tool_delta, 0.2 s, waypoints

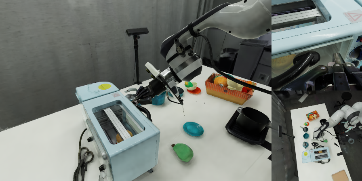R -26 402 557, -83 51 -21, -24 0 97, 1. Camera 571, -1 51 86, 100 2 0

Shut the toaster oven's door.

R501502504497501502499
